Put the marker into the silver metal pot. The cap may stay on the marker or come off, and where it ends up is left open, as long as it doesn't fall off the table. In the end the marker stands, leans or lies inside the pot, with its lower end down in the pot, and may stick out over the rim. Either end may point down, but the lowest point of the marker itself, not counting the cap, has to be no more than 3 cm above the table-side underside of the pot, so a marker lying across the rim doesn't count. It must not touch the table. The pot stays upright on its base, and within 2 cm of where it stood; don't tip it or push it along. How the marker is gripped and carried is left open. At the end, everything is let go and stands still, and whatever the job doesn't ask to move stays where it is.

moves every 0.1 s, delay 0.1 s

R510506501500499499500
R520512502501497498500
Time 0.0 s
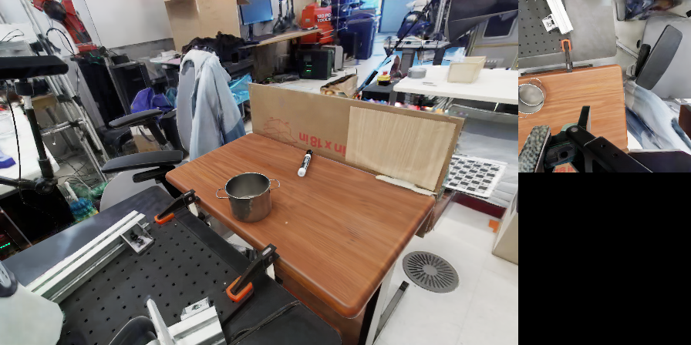C532 R438487386480598509439480577087e395422275

R532520503501495497493
R541526503501494496493
R543526503501494496495
R545527503502493496500
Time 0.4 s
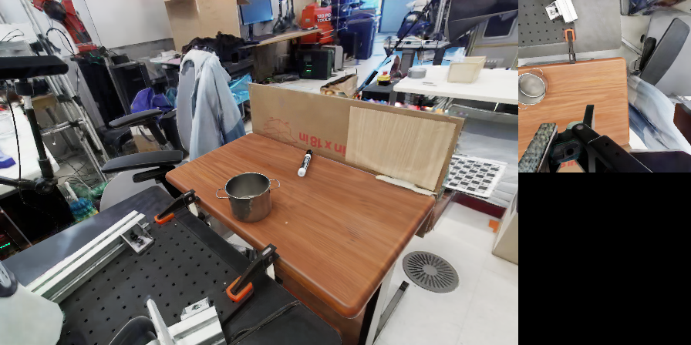C532 R445492387481598509437481575080e397421278

R545527503502493495500
R546527502502493495500
R534520501501494496500
R534521501501494496493
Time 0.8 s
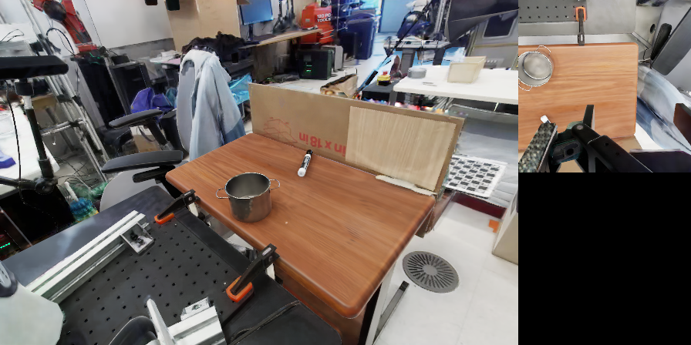C532 R457500389484598511432481571080e401420282

R536522502501493495493
R542525502501493495495
R533520500501494496500
R535522500501494496500
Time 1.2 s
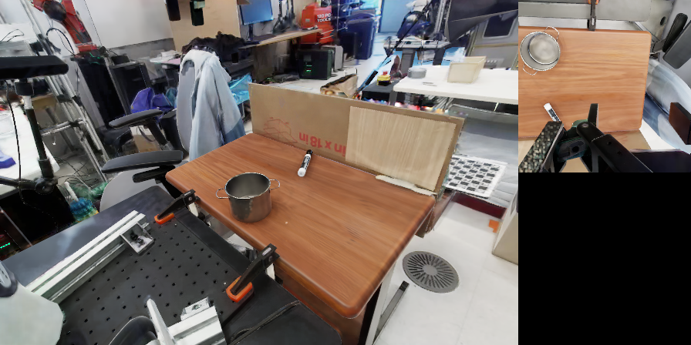C532 R466507390487599511428483567072e405420286

R537524501501493496500
R541527501501493495500
R533522500501494496500
R533524501501494496494
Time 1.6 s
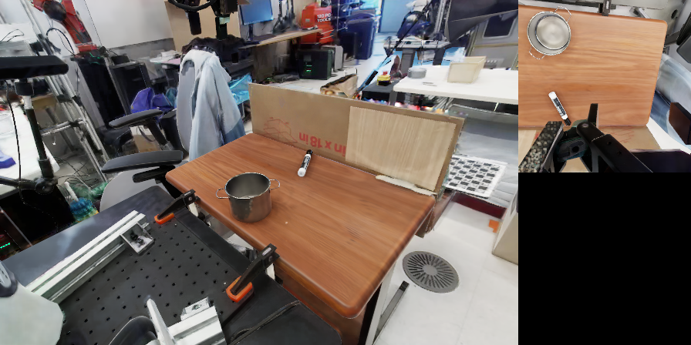C532 R475514391489599512424484563072e410420291

R535525502501493495494
R540528502501493495495
R532522501500494496500
R533524501500494496500
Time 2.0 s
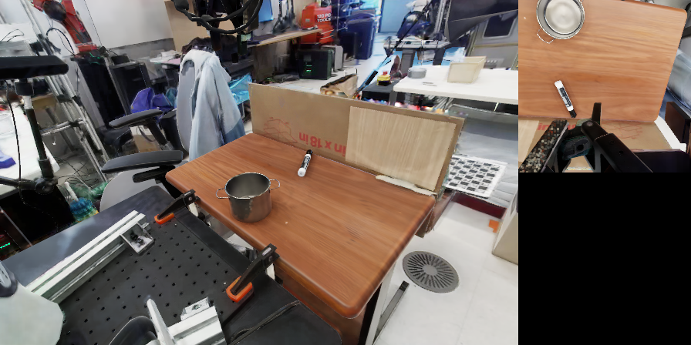C532 R484521392492599513421486559066e415420295

R535525503501493496500
R540528504501492495500
R533521503501494496500
R534524503500494496493
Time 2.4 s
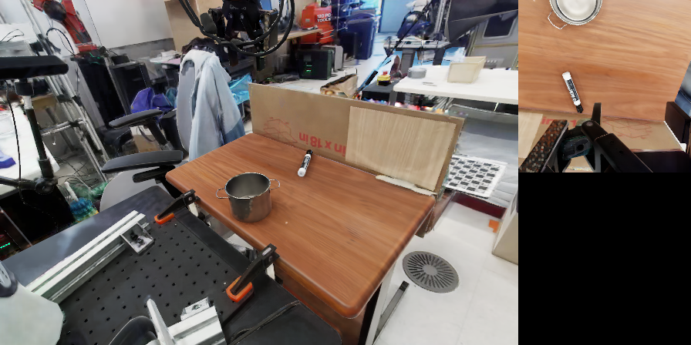C532 R492529392495599514418487555066e420421300

R536526504501493496493
R539530505501492495500
R532524504501494496500
R532527504501494496500
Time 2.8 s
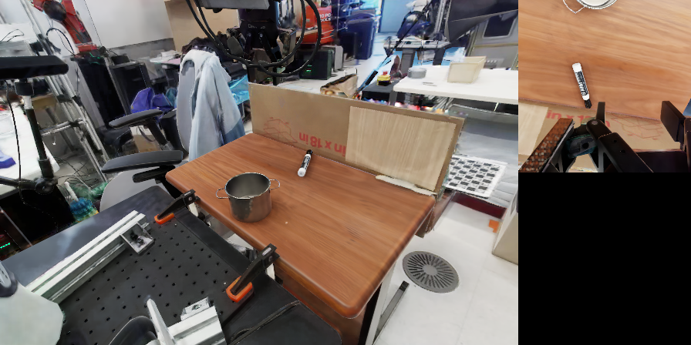C532 R500538392497599516415490551059e426423305

R533529505501493496500
R535533506501493496500
R529526505501494497500
R528529505501494497494
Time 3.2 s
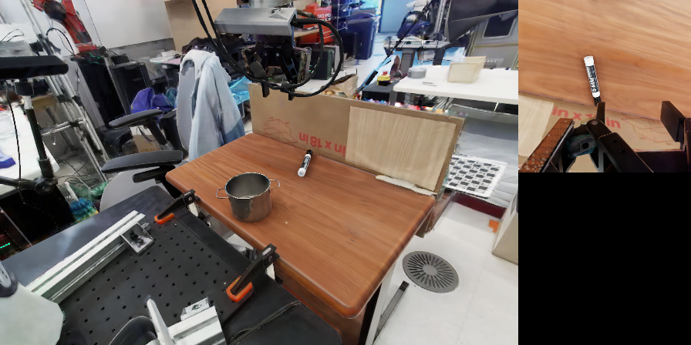C532 R507547393500599516412492547059e432426310

R528532506502493496494
R529537506502493496495
R524529505502495497500
R521530505502495498500
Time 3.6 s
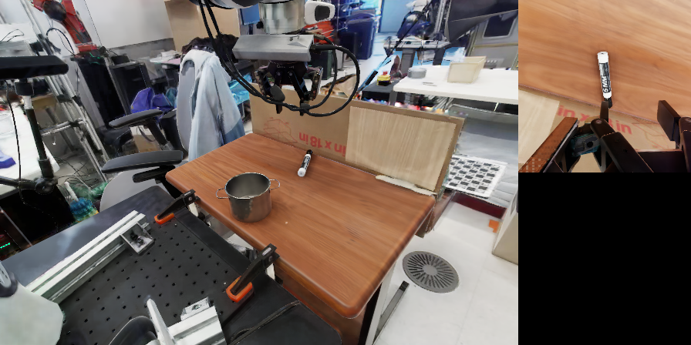C532 R513556393503598517409495542052e438430314

R518527506502495498500
R516526506502495498500
R514524507502495498500
R512519507502496498500
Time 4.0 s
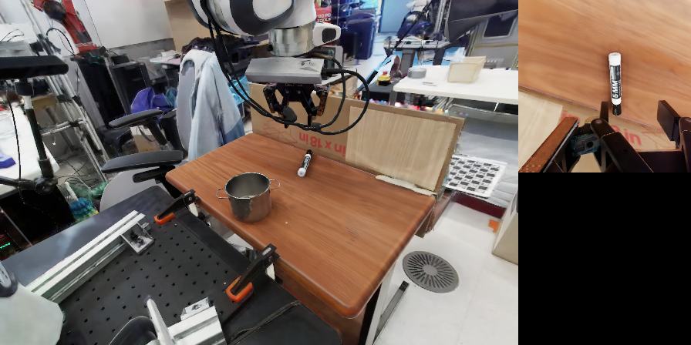C532 R517565393504598518408497538052e443433318

R509515507502496499500
R508512506503497499500
R507510506503497499500
R506509505502497499500
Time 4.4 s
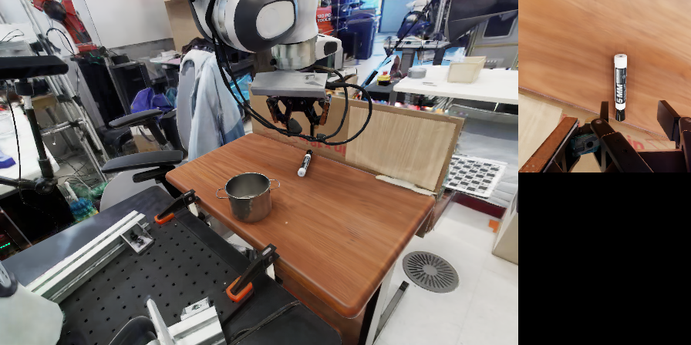C532 R519570394505598518407498536052e445436321

R505509504502498499500
R505509505502498499500
R505508504502498499500
R504505504
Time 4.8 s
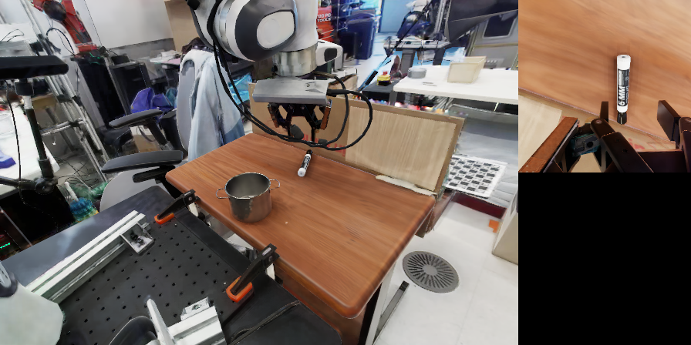C532 R519573394506598519406499535052e447437322

R504503503
R504500504
R504499503
R504499503
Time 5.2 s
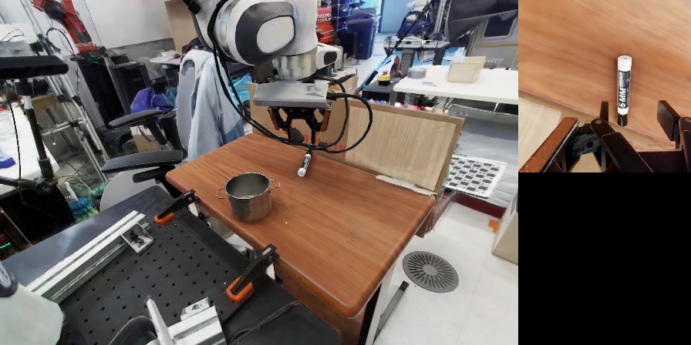C532 R519574394507598519406500535052e447438322

R504499503
R504499503
R503500503
R501501502
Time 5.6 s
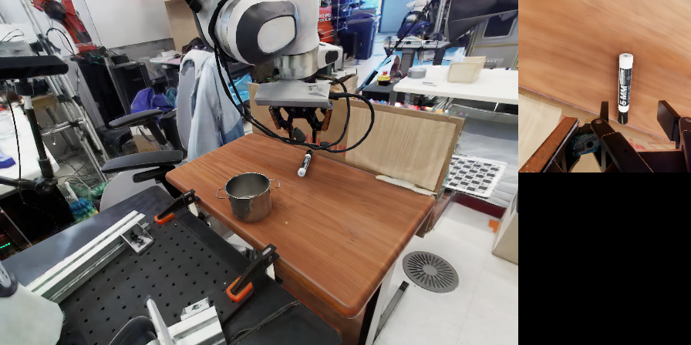C532 R520574394507598520406499534052e448438322

R500501502
hold
hold
hold
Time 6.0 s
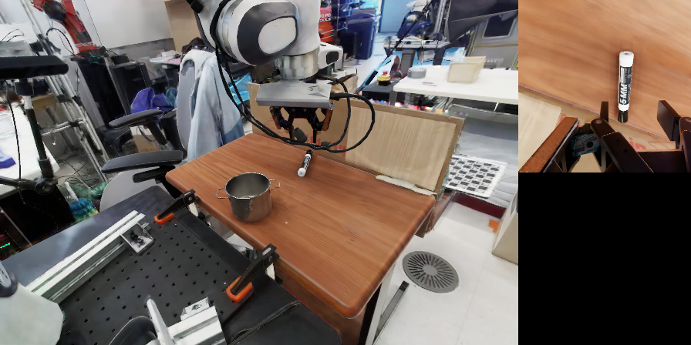C532 R520574395506598520406499533052e449439322

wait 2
R500508500
R500516501
R499527501
R499534502
R500527503
R501525503
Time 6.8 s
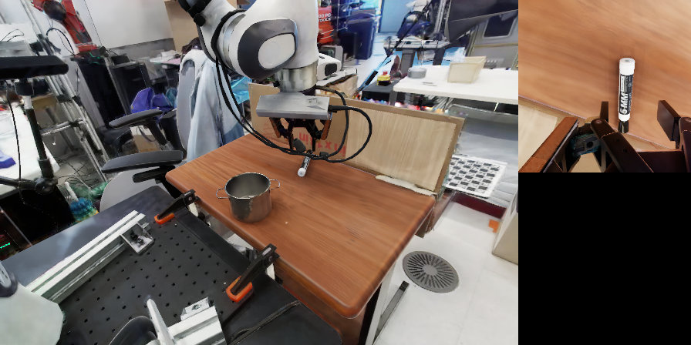C532 R520581395506598520406499534052e451441324

R502521503
R502519503
R502516502
R502514502
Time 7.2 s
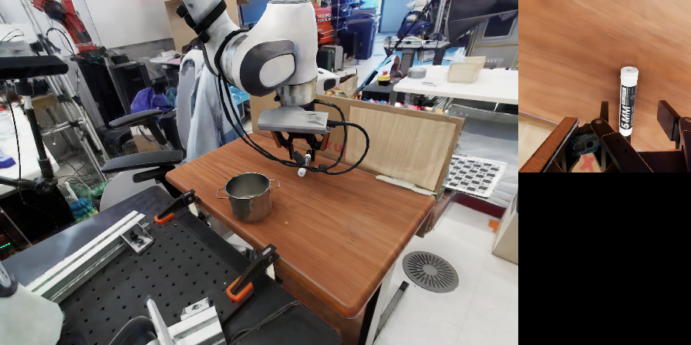C532 R520588395506598520406499534052e454445327

R502512501
R501510501
R501510501
R501508501
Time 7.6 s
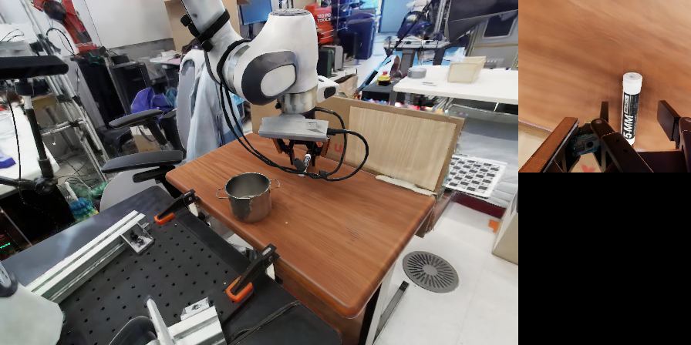C532 R520591395506598520406499534052e456448328

R501508501
R501507501
R500505501
R500503501
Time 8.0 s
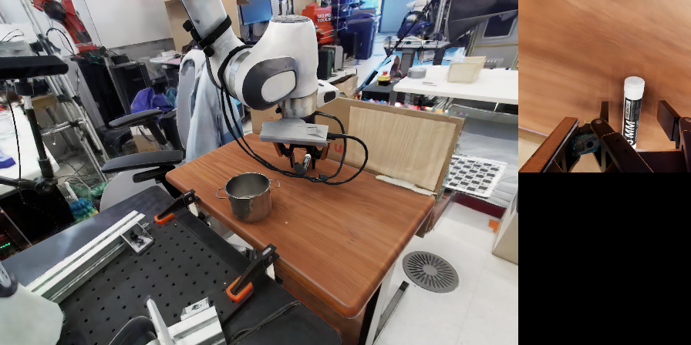C532 R520594396506598520406499534052e457449329

hold
hold
hold
hold
R500500500500500500460
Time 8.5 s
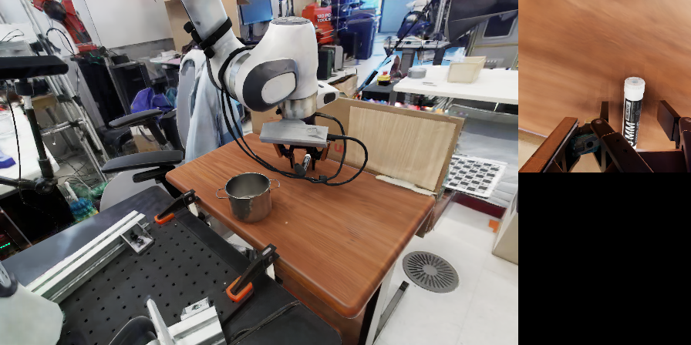C532 R520594396506598520406499534052e457450329

R500500500500500500460
R500500500500500500460
R500500500500500500462
R500500500500501500472
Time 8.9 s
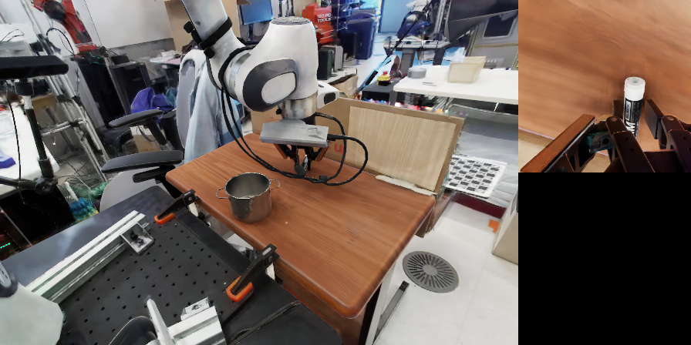C532 R520594396506598520406499534023e457450329

R500500500500501500482
R500500500500500500485
R500500500500500500485
R500500500500500500485
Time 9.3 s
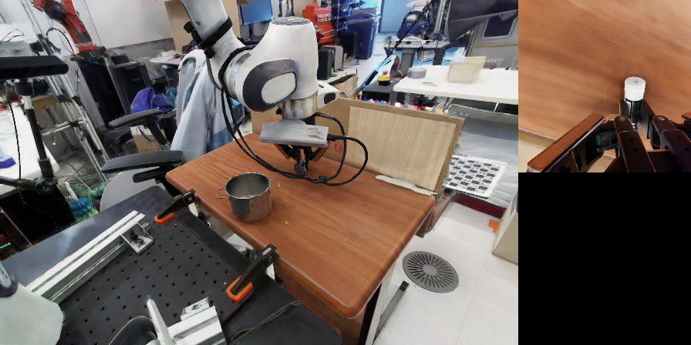C532 R520594396506598520406499534015e457450329

hold
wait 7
R499490498498500501490
R497480497495500502490
R491464489490500504490
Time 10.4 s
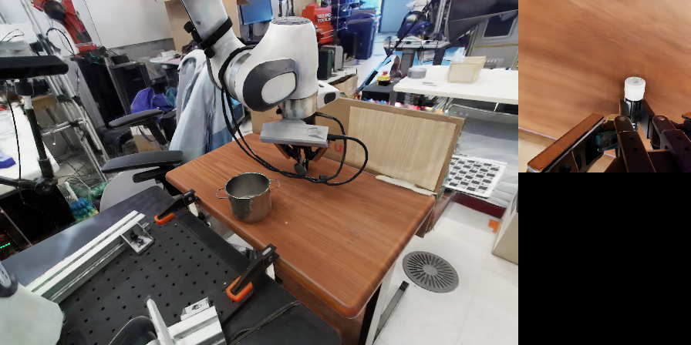C532 R520594396506598520406499534015e456449329

R484450480485500505490
R476441469480501506490
R469438461478502507490
R466442455476502507490
